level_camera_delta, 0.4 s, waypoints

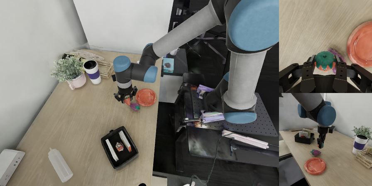R -75 687 450, 1 100 0, 91 -1 41, 39. Camera 766, 0 81 59, 100 0 0

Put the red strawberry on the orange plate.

R593488563500477500461
